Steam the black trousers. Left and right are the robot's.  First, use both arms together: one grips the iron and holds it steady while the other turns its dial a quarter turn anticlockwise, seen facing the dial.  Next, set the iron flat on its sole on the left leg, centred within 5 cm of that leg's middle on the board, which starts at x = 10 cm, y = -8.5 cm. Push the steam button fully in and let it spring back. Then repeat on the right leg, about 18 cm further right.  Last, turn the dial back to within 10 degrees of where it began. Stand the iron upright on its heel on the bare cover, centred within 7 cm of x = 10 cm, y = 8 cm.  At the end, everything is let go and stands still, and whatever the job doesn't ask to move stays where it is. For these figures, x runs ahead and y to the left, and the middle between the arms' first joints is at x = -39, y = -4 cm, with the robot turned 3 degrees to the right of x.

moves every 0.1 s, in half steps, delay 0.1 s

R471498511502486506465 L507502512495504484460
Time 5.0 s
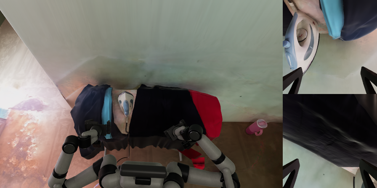C558 R560755344501582557418533454089e614729268 L449732344504563578400499506089e407748257

R443496523507474514465 L511506525490510468460
R425494528509468516477 L512506533486508461460
R425500524507466514500 L514502533486504463460
R423498526507466514500 L516506531484502465460
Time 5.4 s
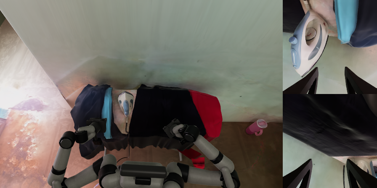C558 R549754349484579559423528442052e613727270 L451734349521566572403520510033e406749259

R425500526507466514500e501472530 L516508531482500465475
R425502524505466516500e500472532 L516508531480496463495
R425490524509466514500 L517510529478492465500
R427484529511468514500 L517516525476490465500
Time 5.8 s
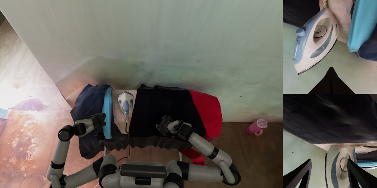C558 R535754354462574556436522427053e613723275 L454735355536566565411544505000e404747262

R427496527507466514500 L515518525476490465500
R425498526507466516500 L515518525476488465500
R425500526507466516500 L515518523476486467500e498508510
R427504522507466516500 L515518521477484469500e500512506
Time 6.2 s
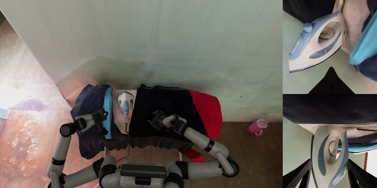C558 R520751360442564550451522415053e612719284 L457738360547566559424564489000e404746263

R429508521505468514500 L515514517479482471500
R456512510500480508500e486466539 L510502510489490482500
R460512510502482506500e484462535 L508512508487490485500
R456502510508478508500 L510512510487488481500
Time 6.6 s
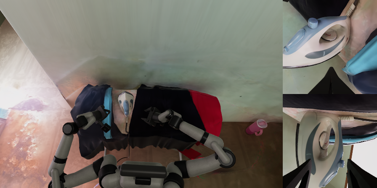C558 R511752364429557541463520409053e609716292 L459740363552565556436573475000e404748264

R452500510508476508500 L512516509485488479500
R474508507500488504500e483474527 L508512504489494486500
R478516501498490504500e485470523 L506508502492496490500
R478508503504488504500 L506508502492494490500
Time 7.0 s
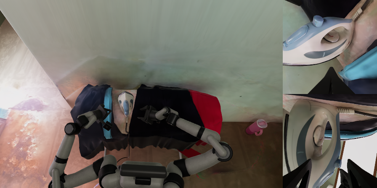C558 R504753366422552534473521406053e606712298 L460741365555563555447577465000e404748263

R474506501504488504500 L508512504491494488500
R482508505502490504500 L508512502494496490500
R486512503500492502500e483474519 L504510502494496492500
R486514501500494502500e483468519 L504508502494496492500
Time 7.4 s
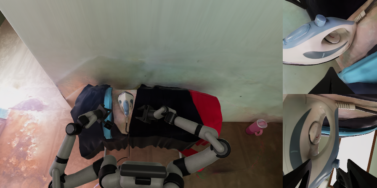C558 R500754367418548530479523405053e603709302 L461743366556562555452579461000e404748263

R484506501504492502500 L504508502494496490500
R480500499504490502500 L506508500494496492500
R488506501502494500500 L506508500494498494500
R494506500e488482509 L504506500
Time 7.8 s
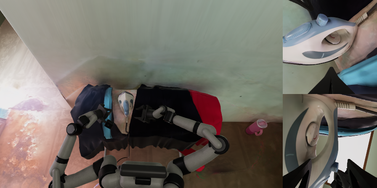C558 R497755367416547527483524404053e601706305 L461743367557561555456579458000e404749263

R496506498e492484506 L502504500e502510502
R496502496 Le502510502
R494498494
R496500496
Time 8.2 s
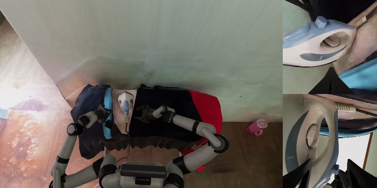C558 R498756367416547526483523404053e600704305 L462744367558561554458579456000e404749263

hold
hold
hold
hold
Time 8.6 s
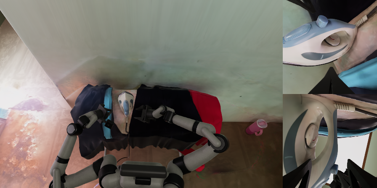C558 R497756367416547526484524404053e600704306 L462744367558561554458579456000e404749263

hold
hold
R476514507500500504500 L506508506491492488500
R455526514502500506500 L511514512485484477500
R451534516 L517518513481480471500
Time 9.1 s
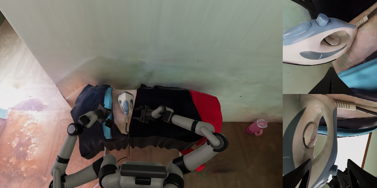C558 R494757368415546526484525404053e598704308 L462745368558560554463579451000e404750263

R457530514500500504500e458490540 L517518513481480471500
R465520514e460484534 L515522511481482471500
R473520515 L515522511483482471500
R473512515 L514522509480482469500
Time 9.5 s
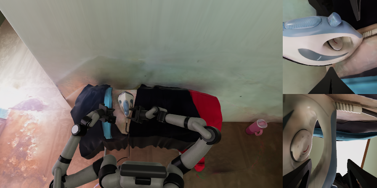C558 R486762369414544525485525404053e590703315 L465748371562555555487577438000e404750263

R471514515 L516522509480482469500
R480510509 L514522509482482469500
R492506504 L514522507482482469500
R500500506 L508514504489490480500
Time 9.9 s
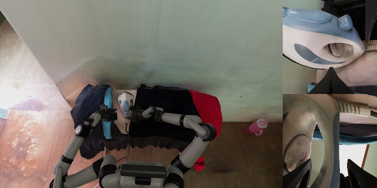C558 R482764371414544525485525404053e586703318 L467752373566549557511569428000e404751263

R502498506e494490502 L504512504491492484500
R502498506e494490502 L504512506489490480500
R502500506 L506514506489488479500
L504506502495494488500
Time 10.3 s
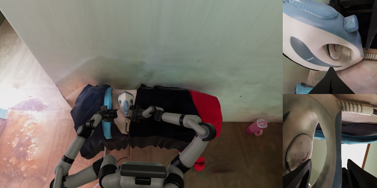C558 R481764372414543526484525405053e585702319 L469755374569545558524561424000e404752263

L504506502495494488500
L504508504491492484500
L504512504489492482500
L504510504491492484500
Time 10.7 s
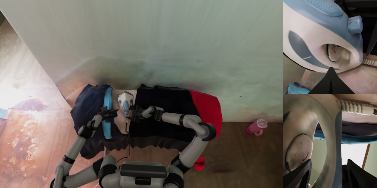C558 R481764372414543526484525405053e585702319 L469757374570541558533554422000e404753263

L502506502496494490500
hold
hold
hold
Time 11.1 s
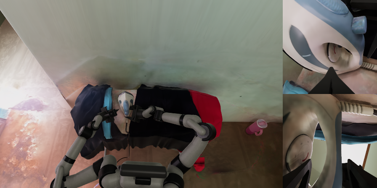C558 R481764372414543526484525404053e585702319 L470757375570539559538550422000e405753263

hold
hold
hold
hold
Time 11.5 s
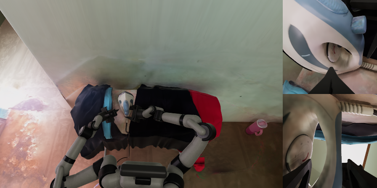C558 R481764372414543526484525404053e585702319 L470758375570539559538549422000e404752263

R500498500500500500460 L521510511500500496500
R500498500500500500460 L541522520498498492500
R500500500500500500461 L549526524498500494500
R500500498500500500464 L543512528502502498500
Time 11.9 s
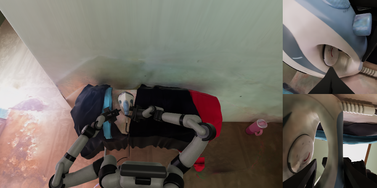C558 R482764372414543526483525405037e585702319 L474762377571537560542546422000e403749267

R500500498500500500464 L523504525
R500500498500500500464 L503498524
L489492523
L489496517
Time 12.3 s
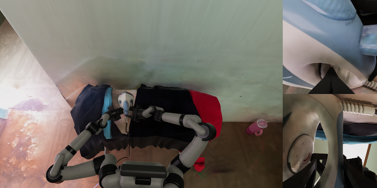C558 R482764372414543527483525405037e585702319 L479763380572537559540547421000e400742275

L491502512
L491508512
L493512514
L493512514
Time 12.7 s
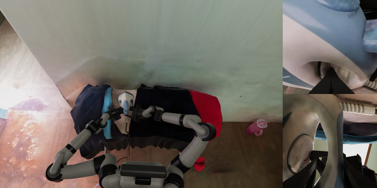C558 R482764372414543527482524405037e585702319 L480765381573536558540546421000e400740277

L495512514
L497510514
L497510514
L495508514
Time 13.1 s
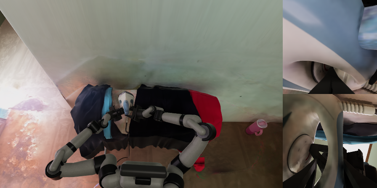C558 R482764373414543527482525405037e585702319 L481767381573536558540546420000e400738279

L492502508
L492498502
L492498496
L494496494
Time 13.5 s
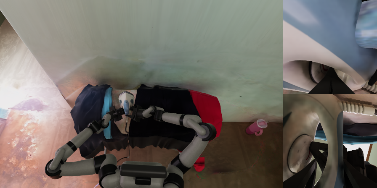C558 R482764373414543528482525405037e585702319 L481768382573536558540546421000e400737280

L496496492
L500498490
L491494488
L486490491
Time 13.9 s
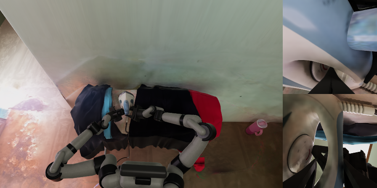C558 R482764373414543528482525405037e585702319 L481767380572536559541547422000e400740277

L484490493e503516478
L486492497
L490498494
L488500497
